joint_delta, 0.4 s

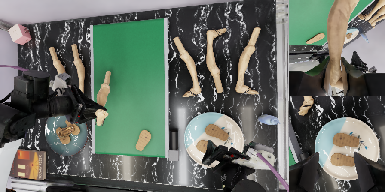R joints -5 62 44 -29 1 18, 292 -318 142, 69 -7 -72, -30 -93 -20, 67. L joints -19 127 127 -75 29 -68, 404 51 194, 5 -53 -85, 69 -59 41, 20. Camera 453 -198 705, -1 20 -98, -1 -98 -20

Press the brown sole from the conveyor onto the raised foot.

R627575604343563646499 L500500500500500500480
